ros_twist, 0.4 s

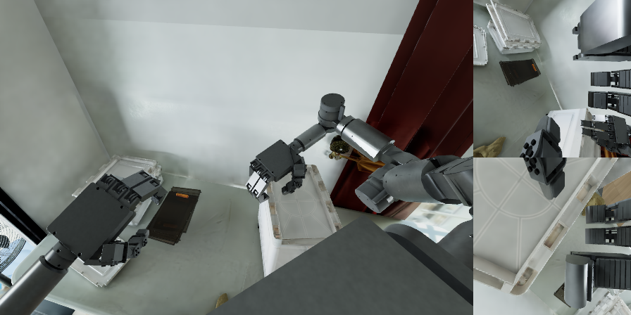R 404 -372 366, -12 -7 -99, -46 -88 12, 45, tips -61 -64 139, -69 -115 136, -46 -134 135, -6 -90 64. L 408 0 500, 24 -39 -89, 70 -57 43, 60, tips -58 77 133, -67 142 127, -47 171 130, -11 105 32. Base. Head -30 41. Camera 46 -28 931, 66 -38 -65, -50 -87 0

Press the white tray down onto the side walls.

right_twist: {linear: {x: -0.025, y: -0.044, z: 0.017}, angular: {x: 0.03, y: -0.04, z: -0.16}}
right_gripper: {position: 0.048}
right_thumb: {thumb_x: 0.000, thumb_y: 0.000, thumb_z: 0.000}
right_index: {index_x: 0.000, index_y: 0.000, index_z: 0.000}
right_middle: {middle_x: 0.000, middle_y: 0.000, middle_z: 0.000}
right_ring: {ring_x: 0.000, ring_y: 0.000, ring_z: 0.000}
left_twist: {linear: {x: 0.000, y: 0.000, z: 0.000}, angular: {x: 0.00, y: 0.00, z: 0.00}}
left_gripper: {position: 0.062}
left_thumb: {thumb_x: 0.000, thumb_y: 0.000, thumb_z: 0.000}
left_index: {index_x: 0.000, index_y: 0.000, index_z: 0.000}
left_middle: {middle_x: 0.000, middle_y: 0.000, middle_z: 0.000}
left_ring: {ring_x: 0.000, ring_y: 0.000, ring_z: 0.000}
cmd_vel: {linear: {x: 0.000, y: 0.000}, angular: {z: 0.000}}
head: {pan: 0.00, tilt: 0.00}
